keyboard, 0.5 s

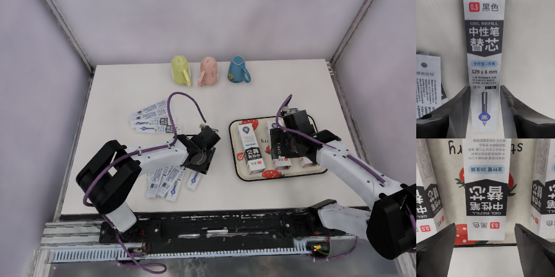R 260 820 367, -3 88 48, 100 -1 8, 72. L -45 883 333, 12 94 31, 93 0 -37, 34. Camera 907, -1 89 46, 100 1 0

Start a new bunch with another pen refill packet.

L> s1 z15
